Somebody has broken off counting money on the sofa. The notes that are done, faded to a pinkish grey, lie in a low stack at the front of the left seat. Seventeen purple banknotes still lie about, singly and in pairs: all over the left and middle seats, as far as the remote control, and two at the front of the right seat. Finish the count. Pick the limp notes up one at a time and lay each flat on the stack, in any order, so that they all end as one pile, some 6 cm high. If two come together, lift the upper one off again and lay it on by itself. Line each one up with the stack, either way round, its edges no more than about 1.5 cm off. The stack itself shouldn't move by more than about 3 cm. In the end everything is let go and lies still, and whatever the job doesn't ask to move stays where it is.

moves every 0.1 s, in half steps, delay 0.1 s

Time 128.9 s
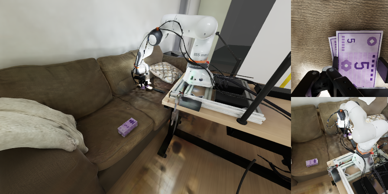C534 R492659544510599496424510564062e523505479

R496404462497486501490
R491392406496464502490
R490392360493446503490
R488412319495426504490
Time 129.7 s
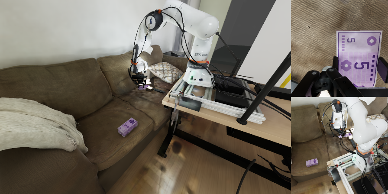C534 R484645509509600495402509516062e517483468

R498446306495380508490
R493446310496376510490
R490446311495372511490
R489446310495370511490
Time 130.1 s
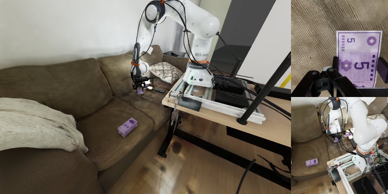C534 R481642481508600496409506459062e515475459

R487448312495368511490
R486450313497366512490
R484450314497366512490
R484452314497368512490
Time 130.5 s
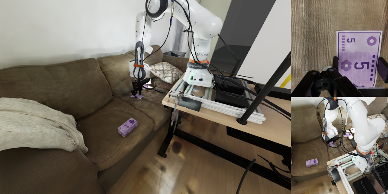C534 R477639453507600497452501412062e513471447

R482452313497372512490
R482452313497376512490
R482454313498380511490
R480454312498386511490
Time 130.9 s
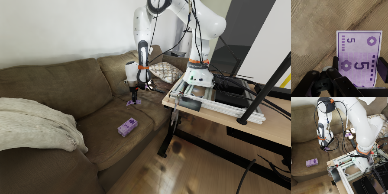C534 R473635425505600499510498401062e513468432

R479456313497392508490
R476462314497400508490
R474466317500408504490
R476486333500426504490
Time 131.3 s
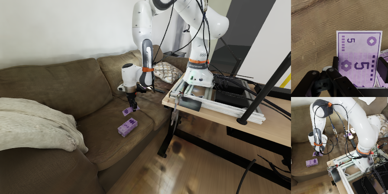C534 R470632397502600499556498417062e514468418

R477508347501440503490
R485540390501460503490
R490568427499474502490
R495570463499484502490
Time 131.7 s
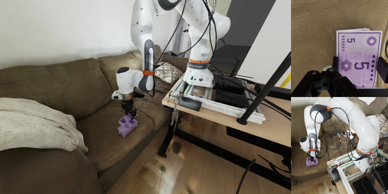C534 R467634378501600500571499430062e515471409

R495562482499488502490
R493538488498488503490
R491516487498488503490
R492502483497488505490
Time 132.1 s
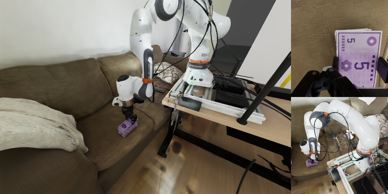C534 R468642378502600501572499430062e513479407

R494494484497490505490
R496494483498490503490
R500494486498490503490
R500494486498492503490
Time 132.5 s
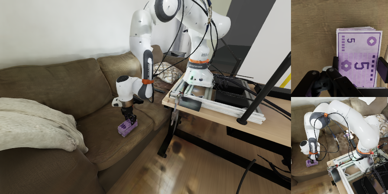C534 R467642378502600500573499432062e513480407

R501494487498494503490
R501496491
R502496497
R502496501
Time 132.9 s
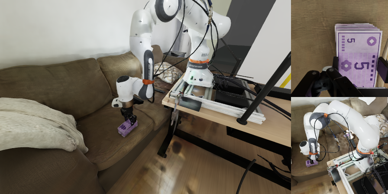C534 R466642376500600500575499434062e513480406

R502498504
R504498505
R504498505
R502498504
